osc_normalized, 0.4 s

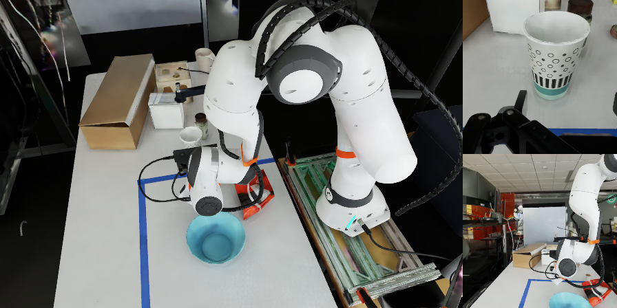R 391 -308 84, -4 -90 -43, -100 4 0, 88. Camera 453 439 919, -16 -65 -74, -97 24 0

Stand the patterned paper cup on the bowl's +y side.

[-0.005, 0.006, -0.002, -0.001, 0.004, 0.000, -1.00]
